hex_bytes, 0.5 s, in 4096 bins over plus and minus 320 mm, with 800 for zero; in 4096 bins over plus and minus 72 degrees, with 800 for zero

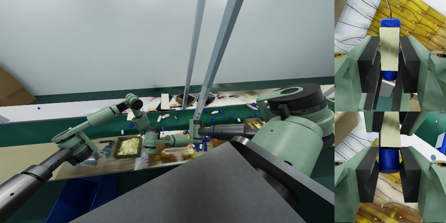R -133 656 352, -18 80 57, 77 -25 59, 18. L -157 645 383, 14 99 -10, 78 -5 62, 17. Base. Head -24 45. Camera 811, 0 71 70, 100 0 0

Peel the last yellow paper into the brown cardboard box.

8007F17FA805800800FFF81B7FA7CC8027FD801D21800800800800800
